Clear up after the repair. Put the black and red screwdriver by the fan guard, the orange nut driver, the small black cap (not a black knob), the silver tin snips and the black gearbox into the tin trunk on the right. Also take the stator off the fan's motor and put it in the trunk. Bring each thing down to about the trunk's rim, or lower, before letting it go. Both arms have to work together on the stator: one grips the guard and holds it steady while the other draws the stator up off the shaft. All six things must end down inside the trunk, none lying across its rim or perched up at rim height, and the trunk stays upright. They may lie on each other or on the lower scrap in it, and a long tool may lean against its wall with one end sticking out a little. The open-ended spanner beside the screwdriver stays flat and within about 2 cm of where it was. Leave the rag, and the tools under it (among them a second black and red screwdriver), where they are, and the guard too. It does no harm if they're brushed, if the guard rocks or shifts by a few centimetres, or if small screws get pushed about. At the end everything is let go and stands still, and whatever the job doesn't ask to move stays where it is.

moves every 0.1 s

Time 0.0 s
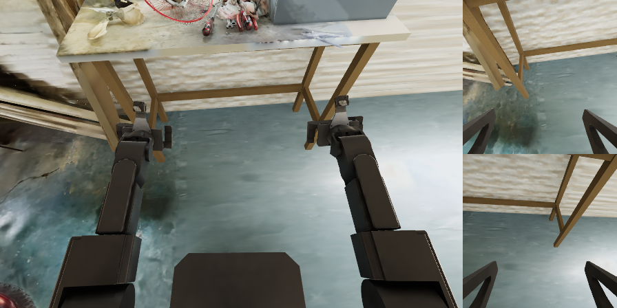C560 R573627354507551586599485501099e581606236 L435631351489553584599515504099e433607233

R495496501500497501487 L502496501501500500460 B500500502
R488490505500495503487 L503489503502501500460
R477478509500489505494 L508477505503502501461
R465467513501484508500 L513465508505502501481
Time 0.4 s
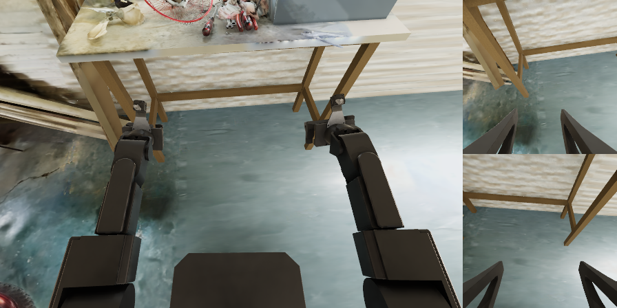C560 R566626354493555583599492513086e582606238 L436629351489553584599515503046e433607234

R457453519503481507500 L520454511508504501500
R450450520502479507500 L524447514509505502500
R447451519501479505500 L525443515510504502500
R449453519501480502500 L525443515510504502500
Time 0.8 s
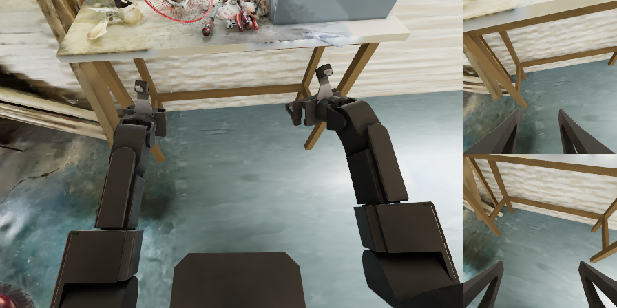C560 R546609360464555576591502542086e583602251 L443613355493547588599516499044e434607238

R447455518500481499500 L525446513509504502500
R446458518500482497500 L523445512509504503500
R442459518500483496500 L524445512509505502500
R441463517499484493500 L524445512509504502500
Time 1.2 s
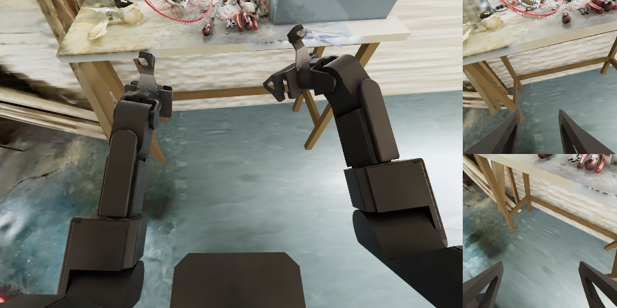C560 R526593366451559564578497563086e580595269 L452596360498540591598518494044e435606245

R440462517499484490500 L524445511509504502500
R442462518500486487500 L525446510509504502500
R446465516500488487500 L521450509509503502500
R451471513500490486500 L519455508508503502500
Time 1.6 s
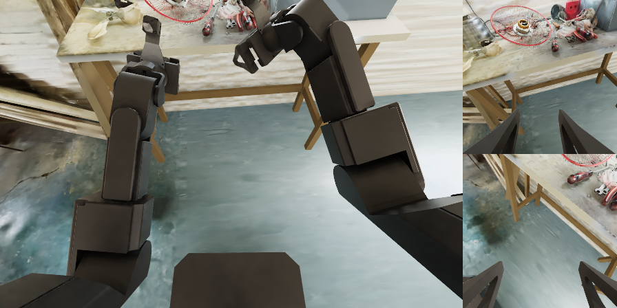C560 R506579371452569555563484576086e571583288 L460579364502533594598520491044e438604254

R466483510500493490500 L514467505506502502500
R477489507500495494500 L509475504505501501500
R490497503500498497500e500488510 L505486501503500501500
R494502501e502493505 L504489500503500501500
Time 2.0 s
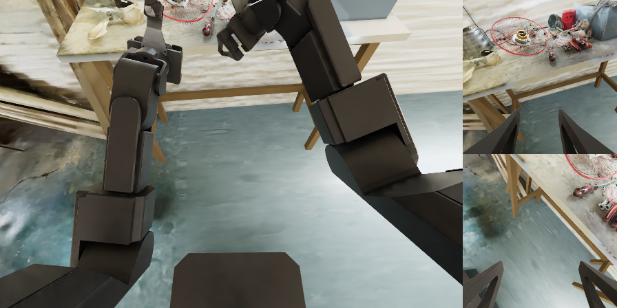C560 R498574373454572553558479579086e566577296 L462574365504531595597520490044e438603257

R497502500 L503491500
R501500502 L503491500
R500499502 L503491500
R500499502 L503491500
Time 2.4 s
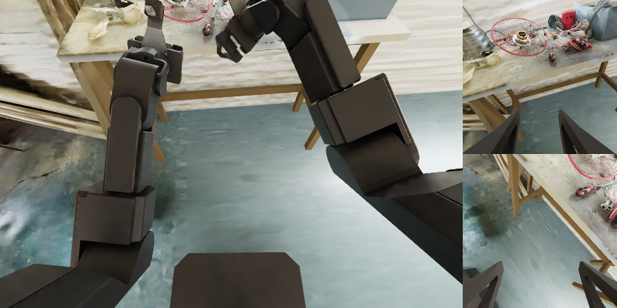C560 R498575373454572552557479579086e566576296 L462573365504530595597521490044e438603258

R500499502 L502492500
L501495500
L500498500
hold
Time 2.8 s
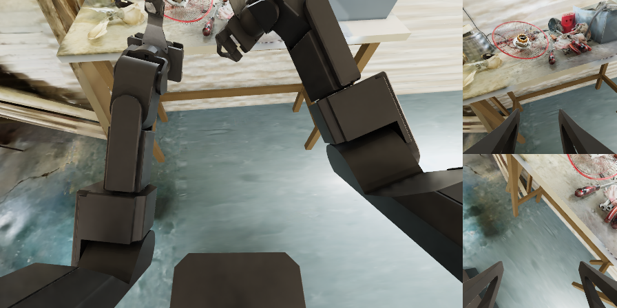C560 R498575373455572553557479579086e566576296 L463572365504529596597521490044e439603258

hold
B505499502
B510498504
B515497506
B518496506
B520495506
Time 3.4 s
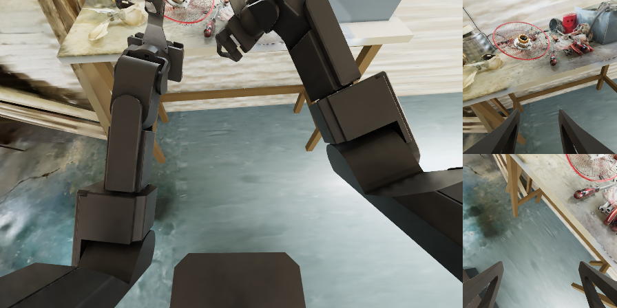C559 R497573374454572552557479580086e567574297 L462570365503528596597522491044e439601258

B520495506
B520495506
B520495506
B520495507
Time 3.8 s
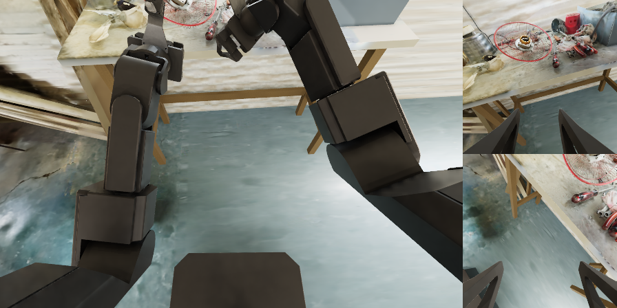C560 R497575372454572552557479580086e567576295 L462572363503528596597522491044e439603256

B520495507
B520495507
B520495506
B520495506
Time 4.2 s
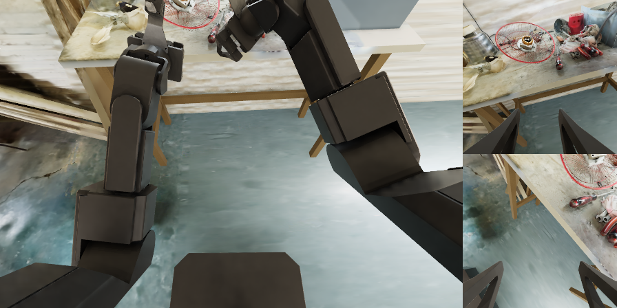C560 R499573373454572552557479579086e569575296 L464571364503528596597522491044e441601257

B519495506
B519495506
B519495506
B520495506
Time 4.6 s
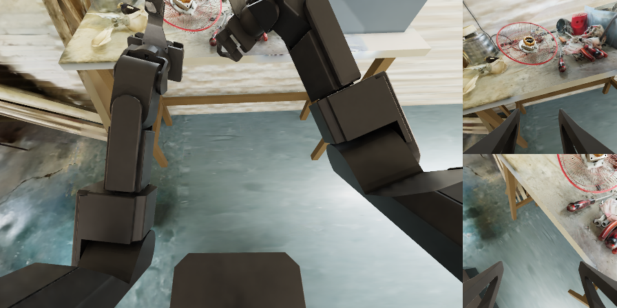C560 R498575374454572552557479580086e567576298 L463572366503528596597522491044e440603259

B520495506
B520495507
B520495507
B520495506
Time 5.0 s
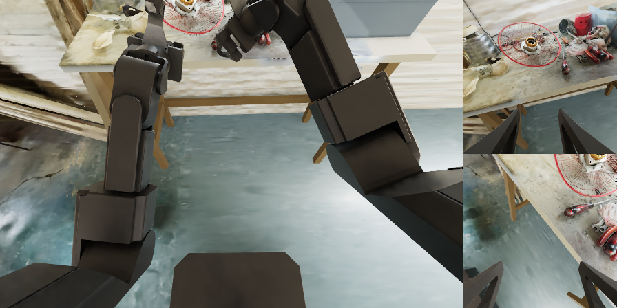C560 R498575372455572553558479579086e566576295 L463572364504528596597522490044e439603257

B520495506
B520495506
B520495507
B519495507
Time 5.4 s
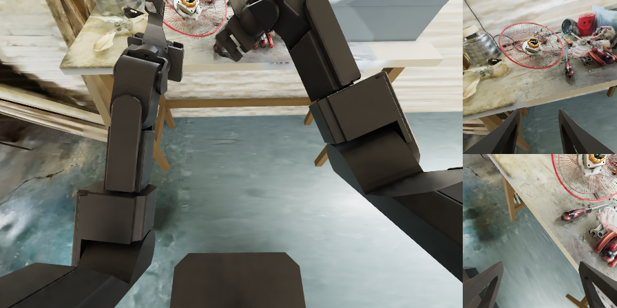C560 R497576372454572552557479579086e566577294 L462573363504528596597522490044e438604256

B519495506
B519495506
B520495506
B520495506
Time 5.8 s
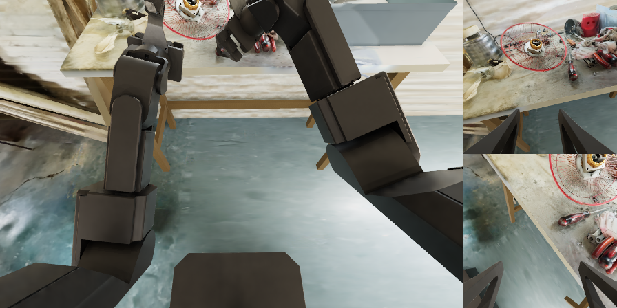C561 R501574372454572552556479580086e571575295 L466571363502528596597522491044e444602255

B520495506
B520495507
B520495506
B520495506
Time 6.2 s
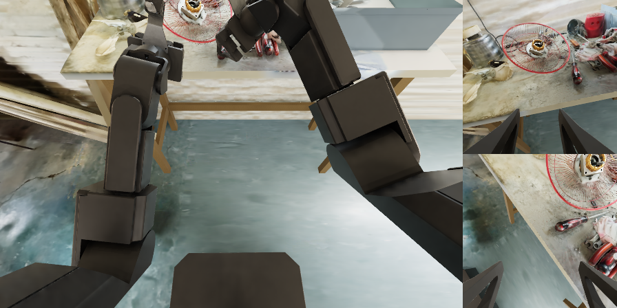C559 R502574375455572552557479579086e571575297 L467571366504528596597522490044e443602259

B519495506
B519495507
B519495507
B520495506
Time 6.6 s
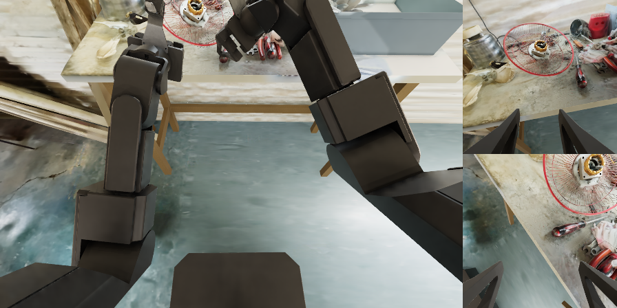C559 R500575376455572553558479578086e567576298 L464572368505528596597522489044e439603261

B520494506
B520494506
B520494506
B520495506
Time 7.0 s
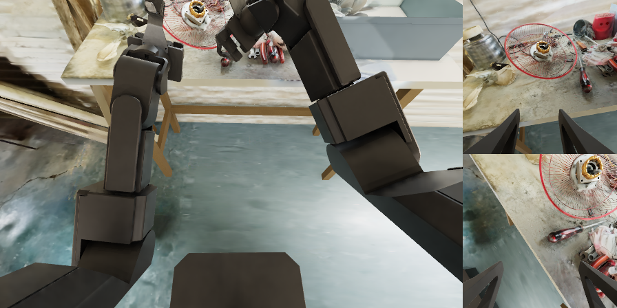C560 R500575375454572552557479579086e568576297 L465572366503528596597522490044e441603259

B520495506
B519495507
B519495507
B519495506
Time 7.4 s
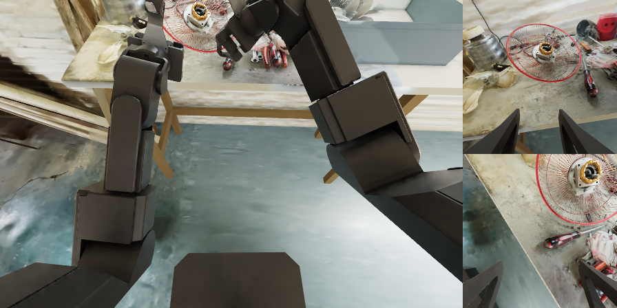C560 R496575373455572553558479579086e564577295 L461573364504528596597522489044e436603258

B520495506
B520495506
B520495506
B520495506
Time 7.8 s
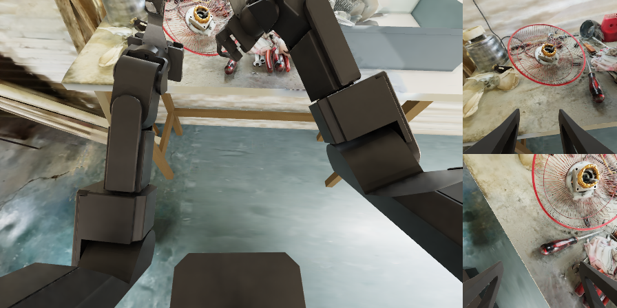C560 R503574372454572552557479579086e572575296 L468571363503528596597522491044e445602256

B520495506
B520495507
B519495507
B519495507
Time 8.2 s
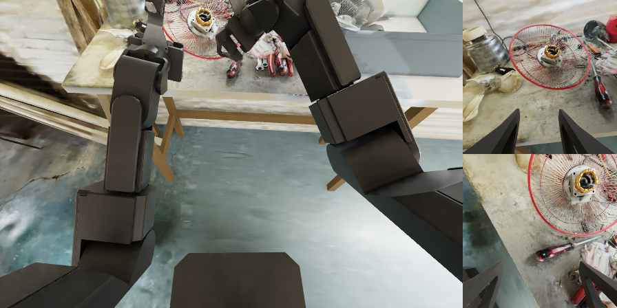C560 R501576375454572552557479580086e570577299 L466573367503528596597522491044e443604259

B519495506
B519495506
B520495506
B520495506
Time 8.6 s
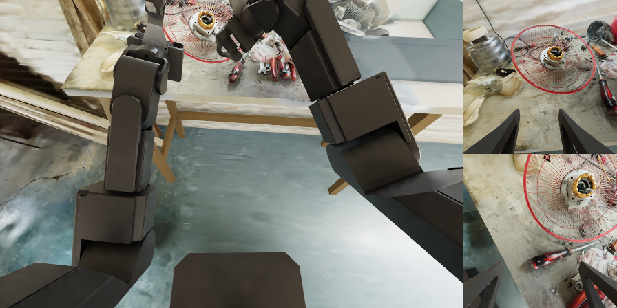C560 R501573375455572553558479578086e569575297 L465570366505528596597522489044e440601260

B520495506
B520494506
B520494507
B520494507
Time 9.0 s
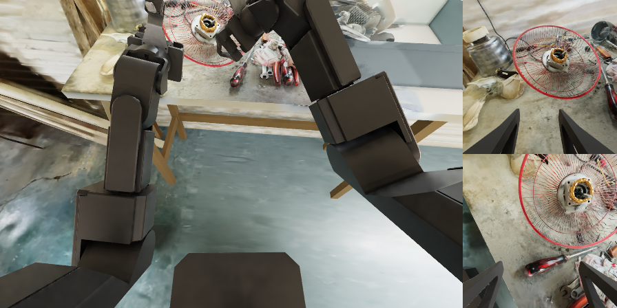C560 R499575374454572552557479579086e568576297 L464572365503528596597522491044e441603258

B520495506
B519495506
B519495506
B519495506
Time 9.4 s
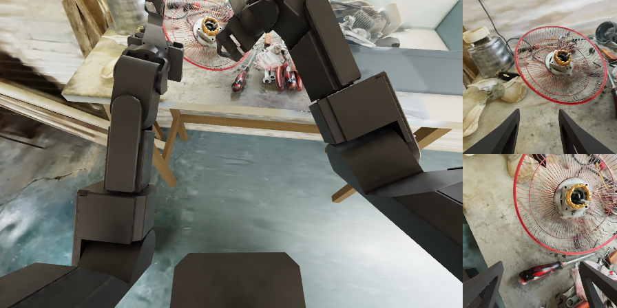C560 R495573373455572553558479579086e563574296 L460570365504528596597522490044e435601258

B519495506
B520495506
B520495507
B520495507
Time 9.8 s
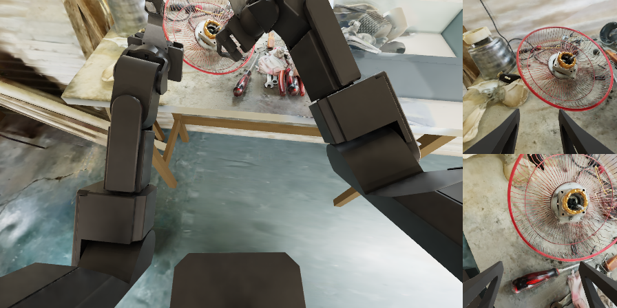C560 R504571373455572553558479579086e573573295 L469569365504528596597522490044e445599258

B520495506
B519495506
B519495506
B519495506
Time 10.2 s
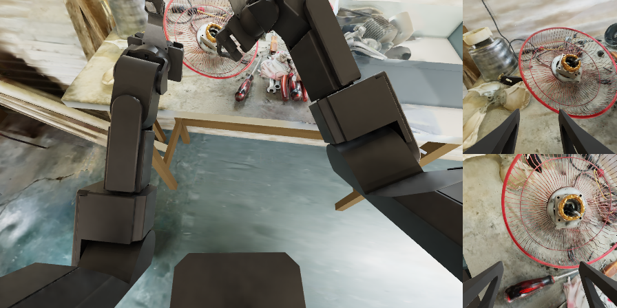C560 R500575374454572552557479579086e569576297 L465572366503528596597522490044e441603259

B520495507
B520495507
B520495506
B520495506
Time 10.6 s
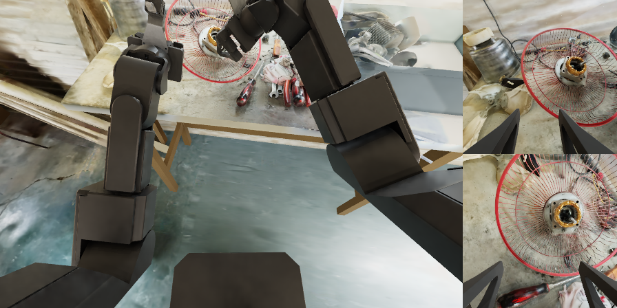C560 R497573374454572552557479579086e566575297 L462570365503528596597522490044e439601258

B520496506
B520496506
B520496506
B520496506
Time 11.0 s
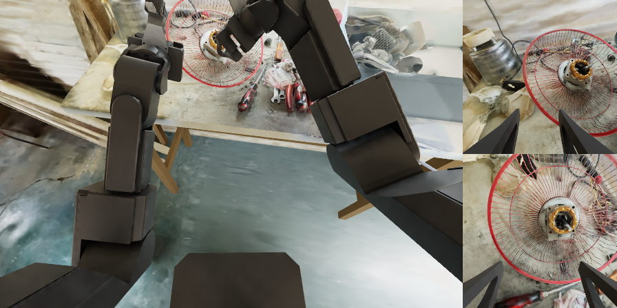C560 R497575373454572552557479579086e567576296 L462572364503528596597522491044e439603257

B520496506
B520496507
B520497507
B520497507
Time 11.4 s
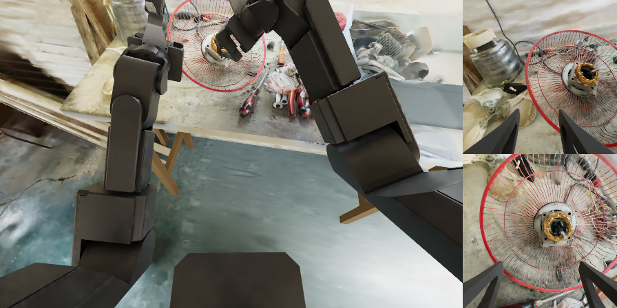C560 R497575372454572552557479579086e566576295 L462572363503528596597522491044e439602256

B520497506
B520497506
B520496506
B520496506
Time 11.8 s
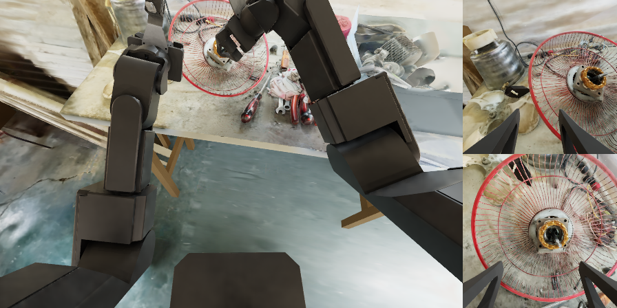C560 R499575372454572552556479580086e569576296 L464572363502528596597522491044e441603256

B520496507
B520497506
B520497506
B520497506
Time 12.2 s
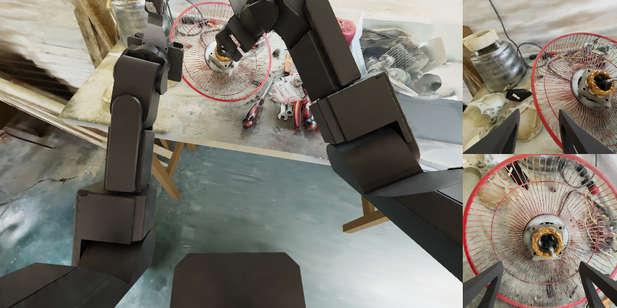C560 R499573373455572553558479579086e568574296 L464570365504528596597522490044e440601258

B520497506
B515497505
B510498503
B505499501
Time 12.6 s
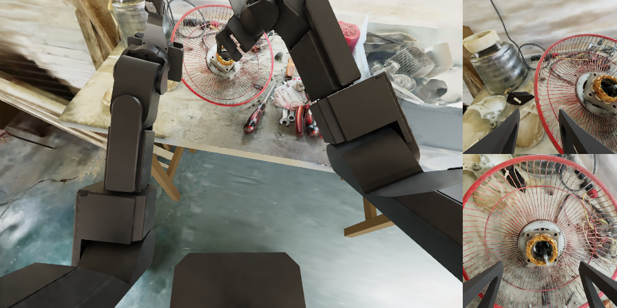C560 R498571371455572553558479578086e566572293 L462568363504528596597522489044e437599256

hold
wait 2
R499504502 L500501503
R499508503 L500503506
R498519508499499498500 L498508514
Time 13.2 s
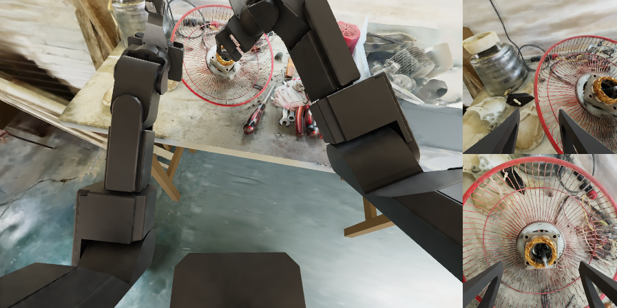C560 R497571372454571553558479578086e566572293 L462568363505528596597522489044e437599256

R495528511 L497512522
R495534513499499497500 L496515526
R493534512e499494505 L496516527
R493528509 L496516524
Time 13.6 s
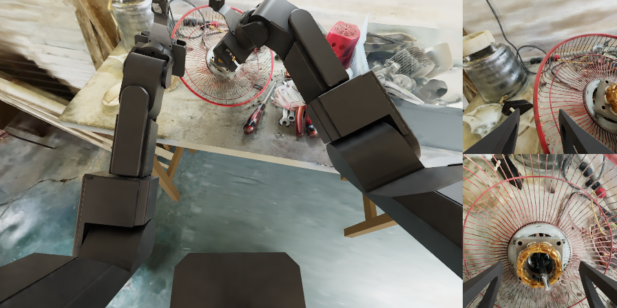C560 R495583377454571553557477579086e565570294 L462572373505527596597522489044e437597261

R496523508 L497514520
R498516507 L497510514
R496512503 L497507509
R495505500 L498503505
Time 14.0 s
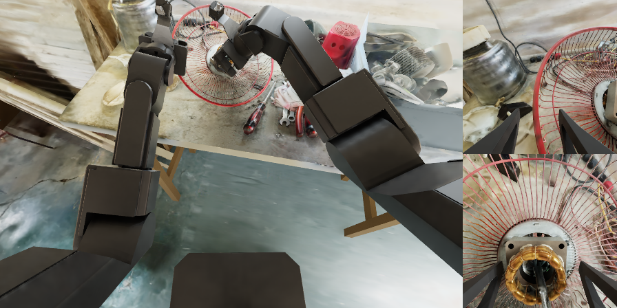C560 R494588380455572553557478579086e565569296 L462576377505528596597522488044e437595264

R496502499 L498501503
R496501499 L498500503
R496501499 L498500503
R497501499 L498500503
